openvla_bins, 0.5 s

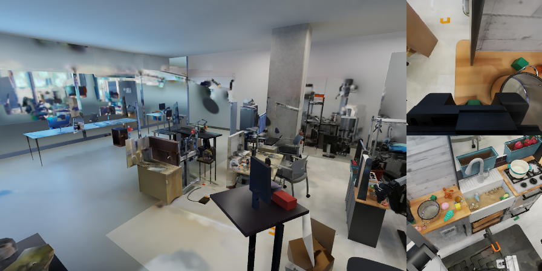R 1997 746 2217, -40 72 56, 58 -27 77, 27. Camera 1475, 0 -97 -25

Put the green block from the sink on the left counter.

128 127 128 128 128 128 79
